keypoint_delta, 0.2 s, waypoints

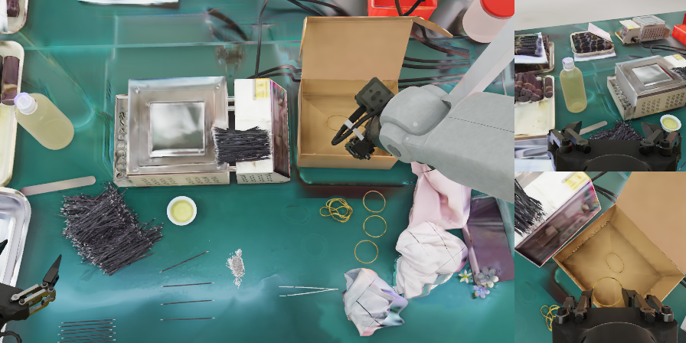R 181 1087 333, -11 97 23, 69 -9 72, 43. L -350 997 119, 22 57 79, 96 1 -27, 89. Camera 1212, 0 97 24, 100 0 0

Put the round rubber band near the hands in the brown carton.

R507524524510500509496501494
